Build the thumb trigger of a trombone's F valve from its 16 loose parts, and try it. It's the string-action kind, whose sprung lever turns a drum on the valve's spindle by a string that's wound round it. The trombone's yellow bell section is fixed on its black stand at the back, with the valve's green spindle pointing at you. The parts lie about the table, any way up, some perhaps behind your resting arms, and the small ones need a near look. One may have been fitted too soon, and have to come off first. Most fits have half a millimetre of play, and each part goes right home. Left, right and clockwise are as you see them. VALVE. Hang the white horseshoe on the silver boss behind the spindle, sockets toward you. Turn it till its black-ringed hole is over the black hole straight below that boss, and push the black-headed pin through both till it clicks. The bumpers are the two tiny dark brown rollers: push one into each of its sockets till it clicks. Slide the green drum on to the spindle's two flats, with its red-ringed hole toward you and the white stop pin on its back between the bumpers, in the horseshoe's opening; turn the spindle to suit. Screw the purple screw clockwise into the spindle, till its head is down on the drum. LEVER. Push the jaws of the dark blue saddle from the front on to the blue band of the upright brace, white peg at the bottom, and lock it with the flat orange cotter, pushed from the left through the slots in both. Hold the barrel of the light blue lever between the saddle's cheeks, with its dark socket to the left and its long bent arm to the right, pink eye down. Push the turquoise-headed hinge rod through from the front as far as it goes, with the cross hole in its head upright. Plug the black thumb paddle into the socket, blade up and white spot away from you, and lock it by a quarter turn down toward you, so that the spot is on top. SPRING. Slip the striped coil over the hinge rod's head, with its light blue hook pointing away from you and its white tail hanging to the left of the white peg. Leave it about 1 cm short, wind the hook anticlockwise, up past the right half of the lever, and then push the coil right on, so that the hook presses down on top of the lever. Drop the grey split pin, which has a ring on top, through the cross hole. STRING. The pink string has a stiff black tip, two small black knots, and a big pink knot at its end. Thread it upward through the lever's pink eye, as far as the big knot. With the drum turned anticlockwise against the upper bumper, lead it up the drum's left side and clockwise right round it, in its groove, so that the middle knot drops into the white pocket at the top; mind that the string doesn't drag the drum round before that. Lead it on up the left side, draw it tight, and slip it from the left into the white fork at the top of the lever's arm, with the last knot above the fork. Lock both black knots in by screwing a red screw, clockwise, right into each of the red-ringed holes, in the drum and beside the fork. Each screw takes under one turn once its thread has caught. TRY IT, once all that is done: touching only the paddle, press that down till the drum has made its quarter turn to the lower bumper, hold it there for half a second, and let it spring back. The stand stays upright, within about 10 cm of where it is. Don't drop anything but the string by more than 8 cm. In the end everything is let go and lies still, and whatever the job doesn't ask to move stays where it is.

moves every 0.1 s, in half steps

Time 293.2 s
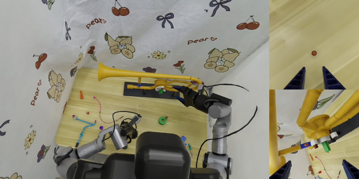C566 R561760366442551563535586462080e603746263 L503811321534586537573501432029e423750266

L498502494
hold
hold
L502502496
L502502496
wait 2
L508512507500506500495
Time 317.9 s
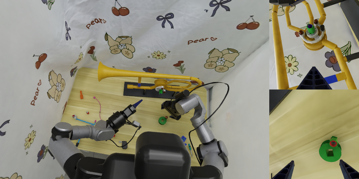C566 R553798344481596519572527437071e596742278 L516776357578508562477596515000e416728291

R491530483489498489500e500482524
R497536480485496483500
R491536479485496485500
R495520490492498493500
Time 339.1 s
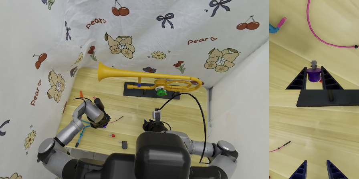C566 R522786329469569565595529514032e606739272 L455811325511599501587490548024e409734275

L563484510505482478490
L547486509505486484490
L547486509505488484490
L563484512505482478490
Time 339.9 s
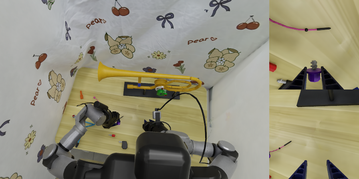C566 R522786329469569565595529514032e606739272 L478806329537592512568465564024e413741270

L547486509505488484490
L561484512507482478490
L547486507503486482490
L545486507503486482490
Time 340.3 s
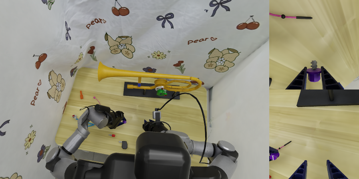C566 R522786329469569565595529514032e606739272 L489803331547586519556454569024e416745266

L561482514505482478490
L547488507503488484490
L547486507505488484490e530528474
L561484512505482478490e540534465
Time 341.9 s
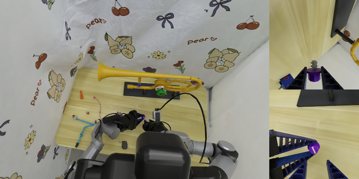C566 R522786329469569565595529514032e606739272 L518795336566562542513435575024e434758253

L512498501
L512498499500498496490
L510498501502498496490
L506500500
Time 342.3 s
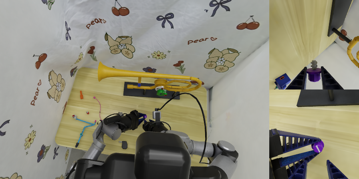C566 R522786329469569565595529514032e606739272 L520795337567559544510434574024e436759252

hold
hold
hold
R501510510500498500500
R499518518498496502500
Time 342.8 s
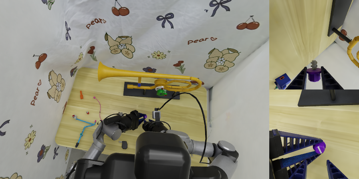C566 R521787330467569564594530515032e607739272 L521795337567559544510434574024e436759251

R503514518
R501510516
R497510512500498500500
R497510510
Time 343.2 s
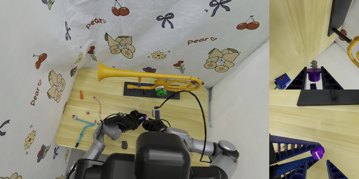C566 R521789332466570563594531516032e607738272 L521795337567559544510434574024e436759251

R499506508
R497506508
R495508508
R497510508
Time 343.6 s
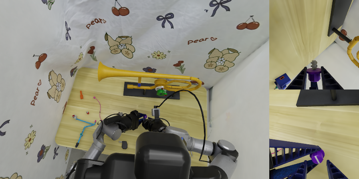C566 R520791334466570563594531515032e606738273 L521795337567559544510434574024e436759251

R497508508
R496504506
R498502502
hold
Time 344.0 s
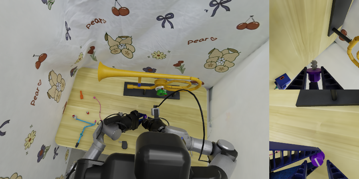C566 R520792335466570563594531515032e606739273 L521795337567559544510434574024e436759251

R498502502502500500469
R500502502502500500469
R498502498500498500484
R498500498500498500484
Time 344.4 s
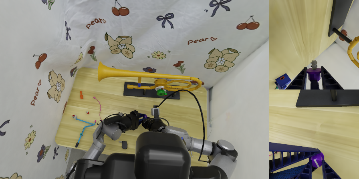C566 R520792335466569564594531516017e606739273 L521795337567560544510434574024e436759251

R498500500500500500484
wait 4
L500498500500500500514
L500498500500500500510
L500498502500500500507
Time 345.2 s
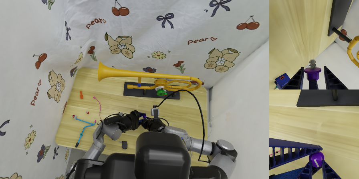C566 R519792335466569564594531516017e605739273 L521794337567559544510434574033e436759251

hold
hold
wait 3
L486490493
L473478484
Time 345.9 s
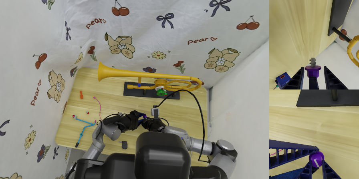C566 R520792335466569564594531516017e605739273 L519793335567560544510434575033e434758251

L455472481
L443472482
L441476484500498498500
L467486490
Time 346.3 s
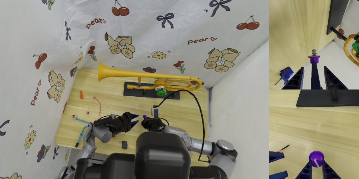C566 R520792335466569564594531516017e605739273 L509788332568559544509434575033e426754246

L474490494
L469486492
L468488494
L476490496
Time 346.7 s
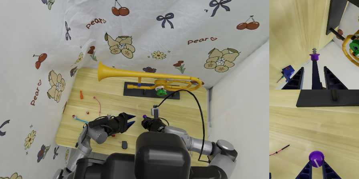C566 R520792335466569564594531516017e605739273 L503786330568559544509435575033e422752244

L480492495
L482492497
L486494499
L488494499
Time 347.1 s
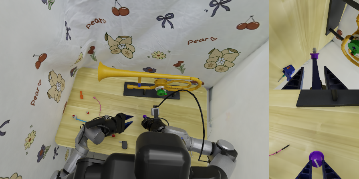C566 R520792335466569564594531516017e605739273 L500785330568559544509434575033e420751242

L490494497
L490494499
L490496499
L492496499
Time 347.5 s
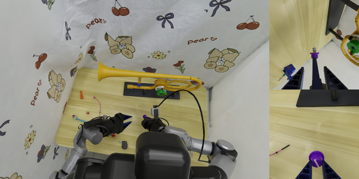C566 R520792335466569564594531516017e605739273 L498784329568559544509434575033e418750242

L496498498
hold
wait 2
R502502500500498498490e500500500
R504504502502496494490e500500502
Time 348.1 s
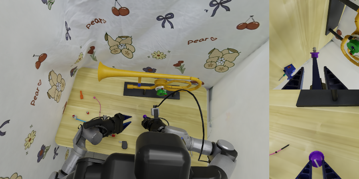C566 R520792335467569564594530517017e605739273 L498784329568559544509434575033e418749241

R508508505505494490490e498500502
R510512507509490483490e496502502
R515516509511486477490e494502502
R517518511512484473490e492502504
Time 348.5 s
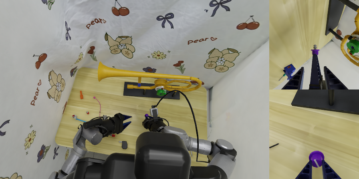C566 R523794338471569567595515526017e605739274 L498784329568559544509434575033e418749241

R519520513512482469490e492504504
R521522515514478465490e490504505
R525520518516476461490e490504505
R529520516517474455490e490504505
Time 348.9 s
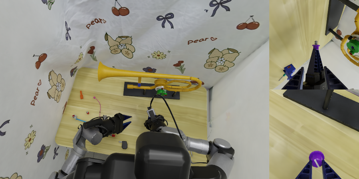C566 R529798342480568571590484541017e603740275 L498784329568559544509434575033e418749241

R529518518517474453490e488504507
R529518518517472449490e486504507
R529514522517470445490e486504507
R529512520516468443490e486504507
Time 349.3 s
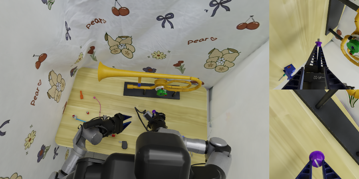C566 R536801347490564576564446554017e600740276 L498784329568559544509434575033e418749241

R529508522518468441490e488502507
R529506520516470437490e486504507
R527500520516470435490e484504507
R523494523516470435490e486502507
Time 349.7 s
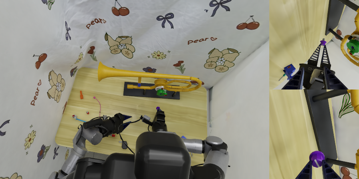C566 R542800352500555583518418554017e597741278 L498784329568559544509434575033e418749241

R521490521514470433490e486502507
R517486519514472433490e486502507
R513484517516474433490e486502507
R509480515516474433490e486502507
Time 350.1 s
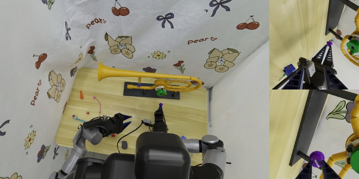C566 R546796356508542590463417542017e594742279 L498784329568559544509434575033e418749241

R507478516514476433490e488502507
R505476514514480435490e488502505
R499474510514482439490e486502505
R497472508514484441490e488502507
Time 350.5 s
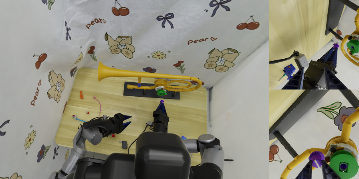C566 R547790359511527596423441526017e592742280 L498784329568559544509434575033e418749241

R494472506514484443490e488500505
R490474505513486447490e490502505
R490476503513490451490e488502505
R488476503513492455490e488502505
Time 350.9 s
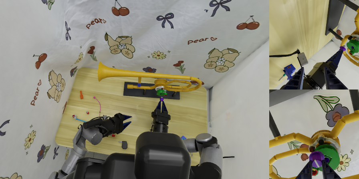C566 R546784360510513599404474513017e590742281 L498784329568559544509434575033e418749241

R488478501511492459490e490502505
R490480499510494465490e492500503
R490484499508496471490e492502503
R490488499509496477490e492502503
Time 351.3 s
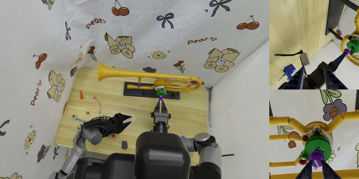C566 R544780361508503600400496509017e589742282 L498784329568559544509434575033e418749241

R492492499505498484490e494502502
R496498498501498490490e498500500
R496500498e498500500
hold
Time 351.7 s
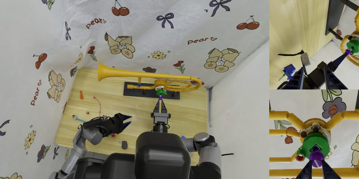C566 R543779360508501600400502508017e588742282 L498784329568559544509434575033e418749241

hold
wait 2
R500500504
R503500510
R505500512
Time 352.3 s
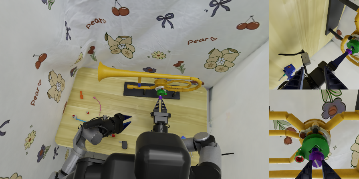C566 R543779361507501600400503507017e589742283 L498784329568559544509434575033e418749241

R504500508
R502500506
R502500506
R503498508
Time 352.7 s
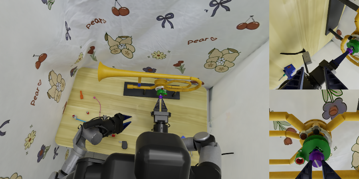C566 R544779363507501600400503507017e588742283 L498784329568559544509434575033e418749241

R501500508
R502500506
R500500506
R500500506
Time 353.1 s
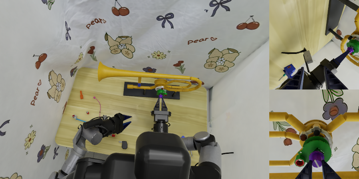C566 R544779364507501600400503507017e588741283 L498784329568559544509434575033e418749241

R501498508
R500500500
hold
R500500498
hold
R500500502
hold
R500500504
R500500506
R500500500
hold
R500500498
hold
R500500502
hold
R500500504
R500500506
R501500508
R500500500
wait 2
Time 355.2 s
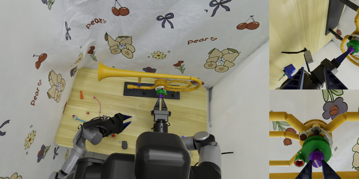C566 R544779364507501600400502507017e588741283 L498784329568559544509434575033e418749241

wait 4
R500500500502500526490
R498500504503500552490
R499500508504502560490
R499500508506502560490
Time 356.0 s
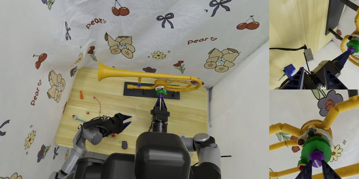C566 R544779364507501600406466507017e588743281 L498784329568559544509434575033e418749241

R498500506506500558490
R498500506504500558490
R498500504502500558490
R498498500502500560490
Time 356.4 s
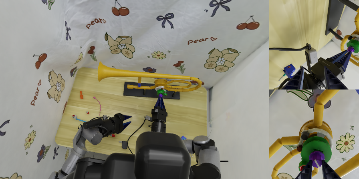C566 R544779364507501600431428505017e587746278 L498784329568559544509434575033e418749241

R498498498504500560490e501514478
R498498500504500560490e499514478
R498498504504502560490
R498498506504502558490
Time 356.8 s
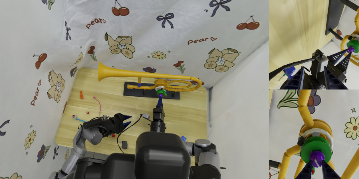C566 R544778365507501600470405503017e587748275 L498784329568559544509434575033e418749241

R499498508504500558490
R498496506504500560490
R498496504504500560490
R498496502506500560490
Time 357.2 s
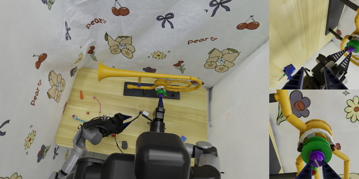C566 R543778365507501600515401500017e588749272 L498784329568559544509434575033e418749241

R498496500506500558490
R498496500504500558490
R498494504504500560490
R500494506504500560490
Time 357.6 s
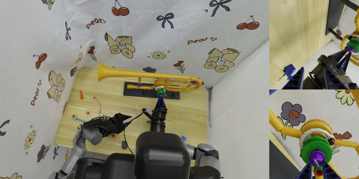C566 R544778365507501600557418497017e589750270 L498784329568559544509434575033e418749241

R500494506506500558490
R500494506506500558490
R500494504506500558490
R500494502506500558490
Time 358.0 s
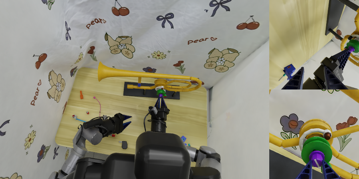C566 R544778365507501600587451494018e590751267 L498784329568559544509434575033e418749241

R502494502506500560490
R502494506504500558490
R503494508504500558490
R503494508506500558490
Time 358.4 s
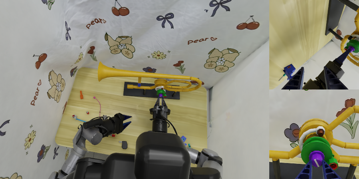C566 R544778365507501600600495493018e592752264 L498784329568559544509434575033e418749241

R502494506506500558490
R502494502506502558490
R504494500506502558490
R504496502506500558490
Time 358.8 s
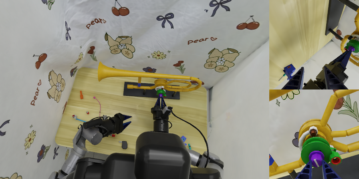C566 R544778365507501600592539494018e593753260 L498784329568559544509434575033e418749241

R504496506506500556490
R504496508506502556490
R505496510506502556490
R504498508504502556490
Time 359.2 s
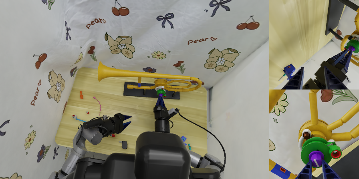C566 R544778366507501600566575495018e593753258 L498784329568559544509434575033e418749241

R504498506504500558490
R504498502506500558490
R504498500506502556490
R504498500504502556490
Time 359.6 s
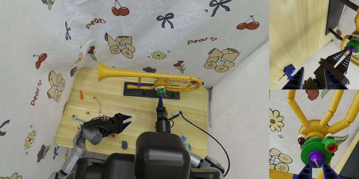C566 R544778366507501600527596497018e593754255 L498784329568559544509434575033e418749241

R504500504504502558490
R504500506506502558490
R505500510506502556490
R505500510504502556490
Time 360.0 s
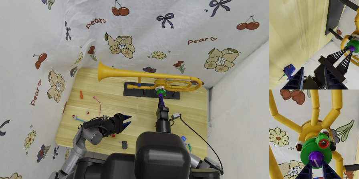C566 R544778366507501600482598501018e591755254 L498784329568559544509434575033e418749241

R504500506504502558490
R504502500506500556490
R504500502504500530490
R504500502
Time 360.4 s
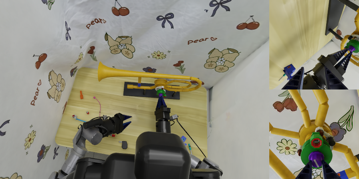C566 R544779366506500600454589503018e590756253 L498784329568559544509434575033e418749241

R504500502
R504500504
R500500500
hold
hold
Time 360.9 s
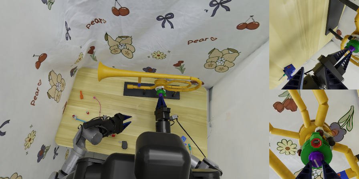C566 R544779366507500600454589503018e590756253 L498784329568559544509434575033e418749241

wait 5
R500500500500498500518
R500500500500498500518
R500500500500500500514
hold
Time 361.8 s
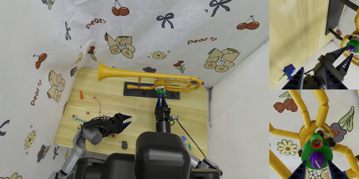C566 R545778366507500600454589503034e590756253 L498784329568559544509434575033e418749241

hold
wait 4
R496498500
R494496498
R494498498497500456500
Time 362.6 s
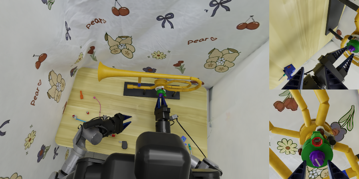C566 R544778366507500600461592503034e590756254 L498784329568559544509434575033e418749241

R498500498494500410500
R500496500494498400500
R498496500494498402500
R496496504497500448500
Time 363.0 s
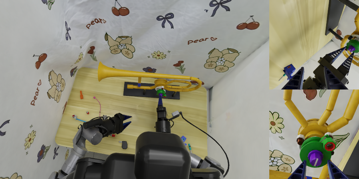C566 R544779366506500600528596498034e592754255 L498784329568559544509434575033e418749241

R496496506499500492500
R498498504
hold
R500500502500500500466
